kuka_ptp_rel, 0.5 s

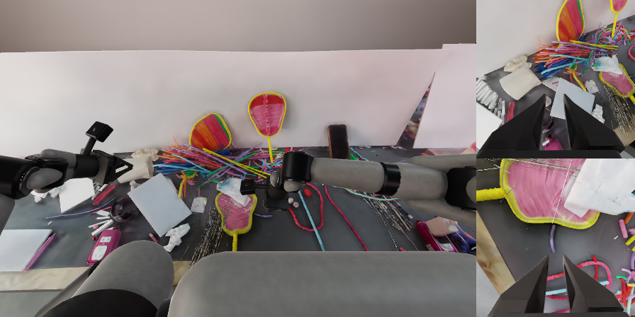R joints -42 39 -72 -123 7 75 -35, 367 -42 56, 2 11 -99, 99 -12 0, 24. L joints 45 65 74 -133 56 56 -43, 420 394 204, 65 -31 -69, -42 -91 1, 30. Torso joints 590. Base. Camera 66 61 592, 70 0 -71, 0 -100 0

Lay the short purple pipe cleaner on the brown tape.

R: PTP_REL {A1 0.03, A2 -2.49, A3 -1.72, A4 3.21, A5 4.21, A6 -0.12, A7 5.11}
R: GRIP(25.4)
L: GRIP(29.9)
